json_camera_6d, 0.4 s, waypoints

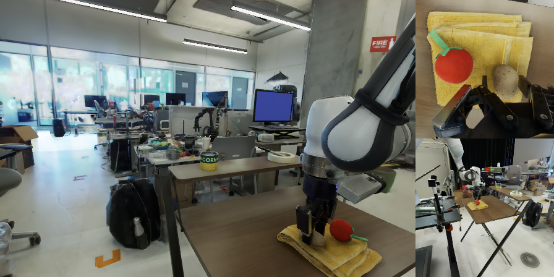R 269 248 514, -2 98 18, -83 8 -55, 56. Camera 367, 4 -98 -18
{"arm": {"position": [0.269, 0.248, 0.514], "rotation": [0.559, 0.159, -0.813, -0.829, 0.078, -0.554], "gripper": 0.056}}

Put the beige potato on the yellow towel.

{"arm": {"position": [0.270, 0.208, 0.506], "rotation": [0.559, 0.159, -0.814, -0.829, 0.077, -0.554], "gripper": 0.063}}
